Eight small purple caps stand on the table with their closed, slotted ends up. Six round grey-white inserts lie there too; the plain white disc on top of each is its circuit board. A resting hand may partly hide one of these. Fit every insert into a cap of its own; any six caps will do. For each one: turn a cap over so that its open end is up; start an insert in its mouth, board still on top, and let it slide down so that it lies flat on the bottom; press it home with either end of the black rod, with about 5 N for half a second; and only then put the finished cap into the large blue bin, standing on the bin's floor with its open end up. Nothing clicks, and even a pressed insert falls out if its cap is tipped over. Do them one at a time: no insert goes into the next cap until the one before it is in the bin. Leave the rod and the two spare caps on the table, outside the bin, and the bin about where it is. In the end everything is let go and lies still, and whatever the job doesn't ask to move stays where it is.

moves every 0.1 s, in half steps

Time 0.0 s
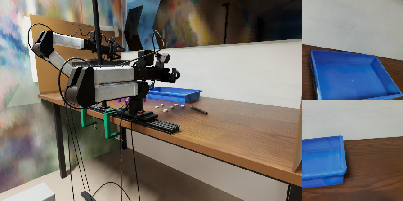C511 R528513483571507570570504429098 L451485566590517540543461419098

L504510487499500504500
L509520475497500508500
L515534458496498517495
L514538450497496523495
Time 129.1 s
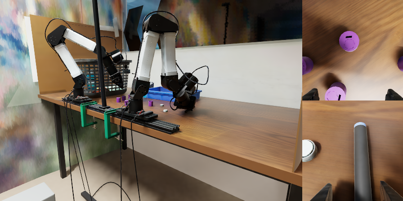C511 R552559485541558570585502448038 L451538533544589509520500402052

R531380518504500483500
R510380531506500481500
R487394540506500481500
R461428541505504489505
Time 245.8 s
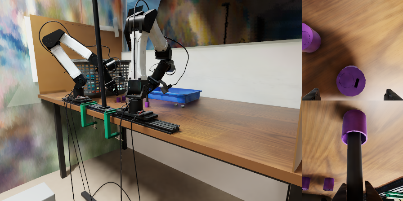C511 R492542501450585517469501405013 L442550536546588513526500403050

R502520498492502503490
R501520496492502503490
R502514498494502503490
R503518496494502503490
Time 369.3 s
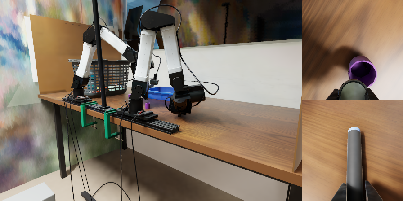C511 R539560470520555581596505473014 L491549499530595493478499403020

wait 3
L501506496502502500500
L503510492502504500500
L502516488
L503520490500504504500
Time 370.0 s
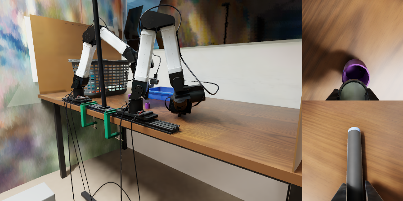C511 R539560470520555581596505473014 L491548497531595492476499403020

L501526494
L502530498
L502530498
L502532500503502506500
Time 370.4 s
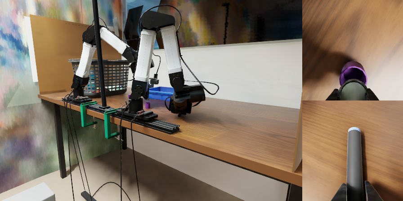C511 R539560470520555581596505473014 L492548496532594491476499403020

L500532500503502506500
L498534500503502508500
L496536500503502508500
L496536502503502510500
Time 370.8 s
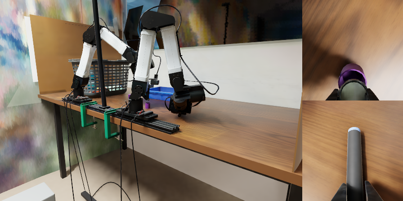C511 R539560470520555581596505473014 L492549496532594491476499403020

L498530500501502506500
L504518500
L508508499
L506508501
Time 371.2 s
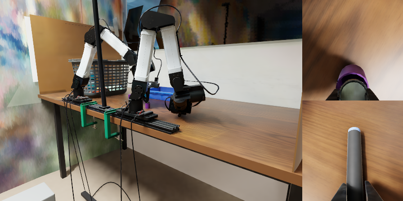C511 R539560470520555581596505473014 L492553496529595492476499403020

L506508501
L508508501
L508506501
L506504501
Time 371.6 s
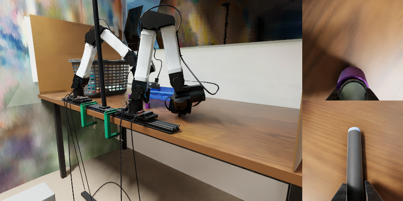C511 R539560470520555581596505473014 L492554496530595492475499403020

L504502501
L504502501
L506504501
L506502501
L504502501
L504502500
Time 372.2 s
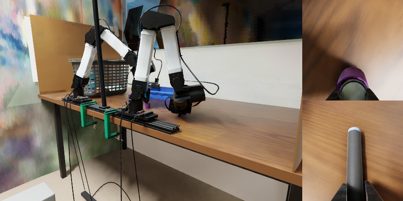C511 R539560470520555581596505473014 L493554496530595492475500403020

L504502500
L504502500
L504502500
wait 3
L504502500
L504504500
L504504498
L504504498
L502504500
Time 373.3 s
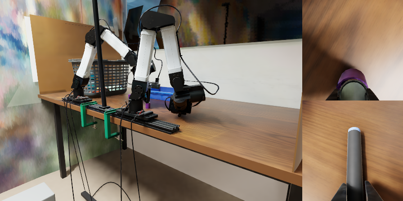C511 R539560470520555581596505473014 L493554496530595492475500403020

L502504500
L500504500
L500504498
L500504500
L500504500
L500504500
L500504498
L500504498
L500504500
L500504500
L500504500
L500496498500500498500
L500488498
L498478500499498494500
L500466502499498492500
L500446502499498488500
L500426502496498484500
L497412506496498486500
L493404511497498488500
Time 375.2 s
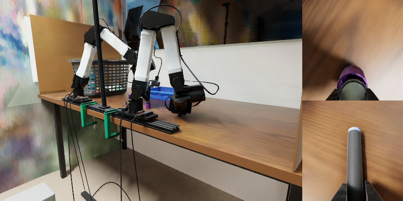C511 R539560470520555581596505473014 L493551496531595492475500403020

L491418523499494490500
L494430535499492490500
L497440539499490492500
L494448535499490494500
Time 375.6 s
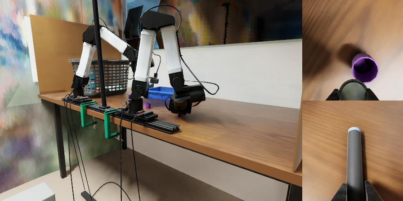C511 R539560470520555581596505473014 L491547500529595493478500403020

L498464514499496494500
L502472500499498492500
L503478494499500494500
L503482494
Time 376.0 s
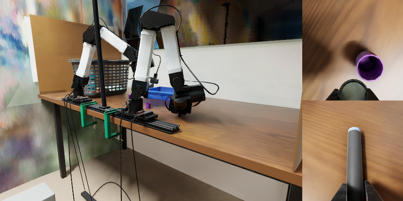C511 R539560470520555581596505473014 L491547500529596493478500402020

L503488494
L503492492500500496500
L501498490
L499496490
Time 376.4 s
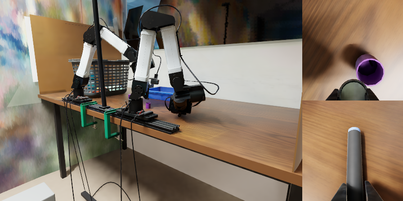C511 R539560470520555581596505473014 L491549500529595493478500402020

L499496488500502498500
L497496488
L497496490
L495492491
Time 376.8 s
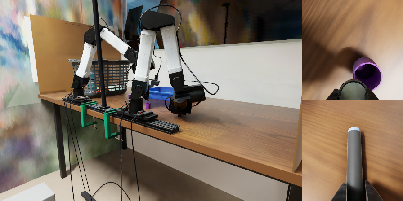C511 R539560470520555581596505473014 L492550499529595493477500403020

L495490493
L493488493
L493488495
L495488495
L496488497
L496490499
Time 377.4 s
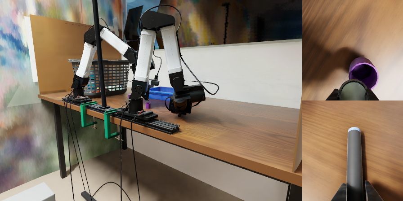C511 R539560470520555581596505473014 L492550498529595493477500403020

L496490500
L496490500
L496490500
L498490500
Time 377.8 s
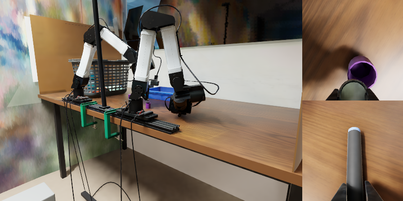C511 R539560470520555581596505473014 L491550498529595493477499403020

L500490502
L498494502
hold
hold
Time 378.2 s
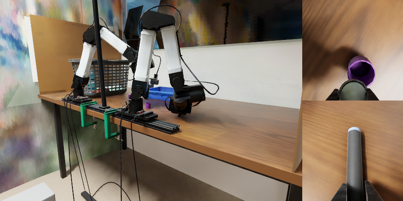C511 R539560470520555581596505473014 L491548498530595492477499403020

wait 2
L501506496500502502500
L503512492
L504516487
L506520485500504502500
L507524489
L511528493
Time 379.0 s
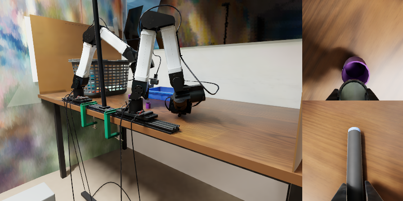C511 R539560470520555581596505473014 L491548497531595492476499403020

L509530495
L505530495
L505530495
L505530495
L505532495
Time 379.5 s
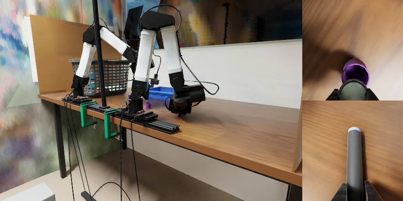C511 R539560470520555581596505473014 L492549497531595492476499403020

L506530497
L508524497
L512516497500502500500
L514518496
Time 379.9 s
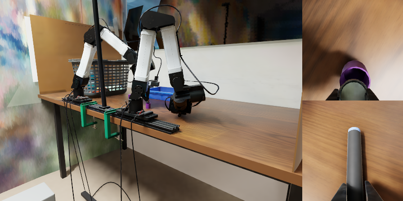C511 R539560470520555581596505473014 L492551496530595492476499403020

L514518496502502498500
L512520497
L508522497
L504524498
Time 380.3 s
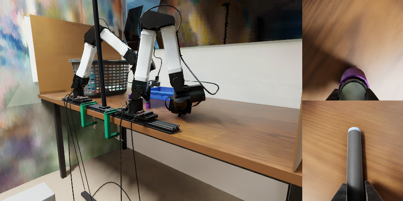C511 R539560470520555581596505473014 L494551496532594491476499403020

L502522498
L502520498
L502518498
L502518498
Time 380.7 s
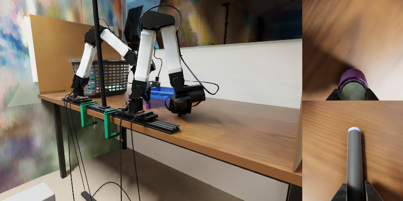C511 R539560470520555581596505473014 L494553496531595491475499403020

L502514500
L502506500
L504502500
L504502500
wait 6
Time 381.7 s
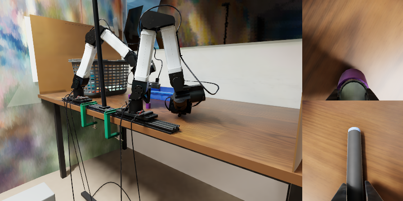C511 R539560470520555581596505473014 L493554496530595492475500403020

R510474497499500494490 L502502500500500500521
R518450496500500488490 L502500500500500500521
R518430500499506494490 L498500500500498502512
R515418506502510502490 L500486500
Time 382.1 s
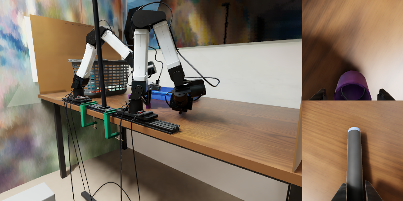C511 R540556467522562575595503470014 L494556496529595492475500403040

R506420515505514511490 L510454499497498492500
R500428518508518517490 L520424498497500488500
R497440521511518521490 L526406495496500482500
R493442523509520523490 L513390506494498483500
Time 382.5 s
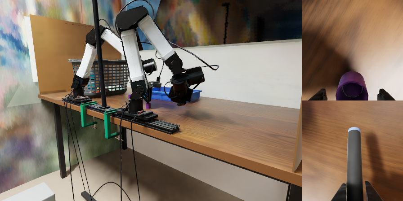C511 R539549467522570568591510460014 L495551495530595492475500403040

R489440528509522527490 L494382517496498484500
R491444527511520521490 L491398521496496486500
R485444528509524525490 L480412531496496486500
R474444533506526532490 L465426545497492490500
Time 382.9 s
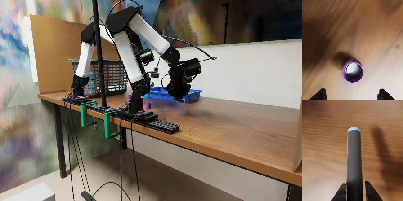C511 R536545468521576562585518450014 L493540496533594491475500403040

R468442538504530536490 L447436561499488492500
R471444540504534536490 L430452567500486496500
R467452538503536538490 L422466568500484498500
R463456541501538540490 L422474568502484498500
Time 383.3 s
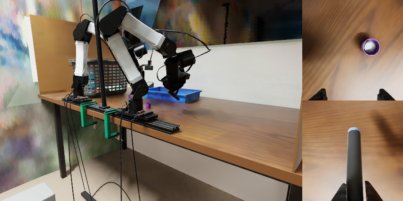C511 R528540471514585551570528434013 L484530505538592493481500402040

R461458541501538540490 L422476570501480496500
R459460543501540542490 L420478570501480494500
R457464544501540542490 L418480571503478494500
R455466546501540542490 L418482571503476494500
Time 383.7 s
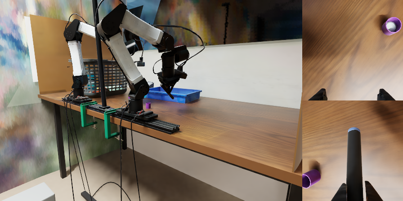C511 R522537474506591542553533422013 L474526514542591497489502401040

R453470546499540542490 L422482568503474494500
R451474546500542544490 L424480568501474492500
R449476547500542546490 L426478566501472492500
R447476547500542546490 L426478566501472490500
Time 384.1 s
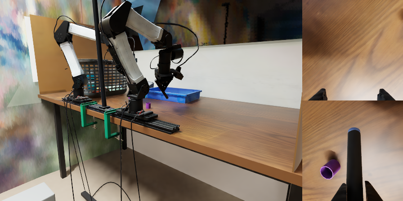C511 R513535479495595532529532410013 L463520525548588504502504400040

R446476549498540547490 L425480564501472490500
R442474550498540549490 L423482564501472490500
R442474550498540549490 L429484557499474492500
R440474550498540551490 L432486553499476492500
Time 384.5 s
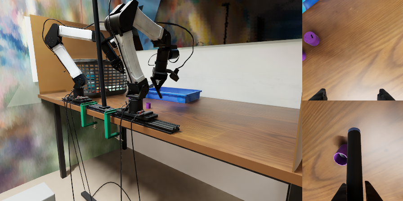C511 R506533482484596525506526404013 L453514535553584513518504402040

R434474553500540550490 L441492544499478492500
R430474555501538552490 L446498535499480492500
R428476553501538554490 L455502524497482492500
R432480551501536554490 L460506519497484494500
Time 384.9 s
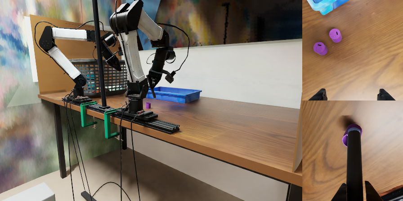C511 R498533487473594522485518403013 L447511542556580522530505405040

R443482541504528546490 L469512510496488497500
R456486534505524542490 L471514508496488497500
R464488531505522540490 L471514508496486497500
R469496530506516535490 L471512510495484495500
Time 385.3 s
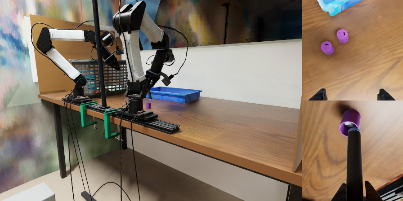C511 R494534489465591520471510405013 L444510543558578525534504406040

R473498530508510531490 L473512509494484497500
R477496527509506527490 L477516509494486499500
R479496527511504525490 L477516507494488499500
R481496529511502523490 L475514509496488497500
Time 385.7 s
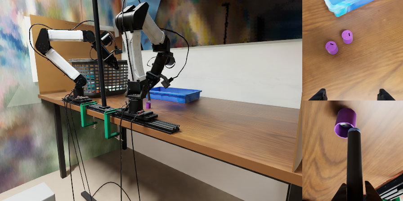C511 R494536489461590518468505405013 L442509545558576527539503408040

R481492527513502521490 L475512509496488497500
R481488527515502520490 L475512509494490499500
R481484527516502518490 L480516504494492501500
R481484527514502518490 L484516500494496501500
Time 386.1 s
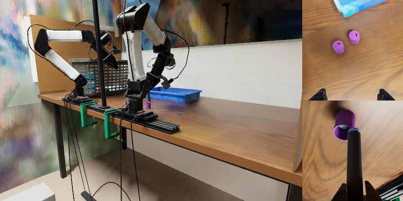C511 R494537489460590517468503405013 L441508547558576530543503410040

R481484525514502518490 L487516496
R479484525514502518490 L487516496
R481482525514502518490 L487516496
R484484520512502517490 L487516496
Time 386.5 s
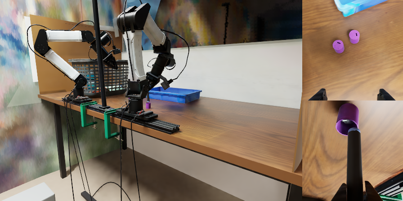C511 R493537490458589519467504406013 L440509547558575530543502410040

R488486516510502513490 L491514495
R489490511509500509490 L496510497
R493492507507500505490 L498506498
R496496502
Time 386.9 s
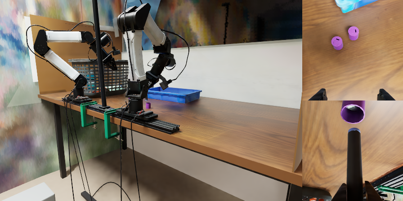C511 R491535493453585523467506406013 L439510546558576529543501410040

hold
hold
hold
hold
R510504497498504498490
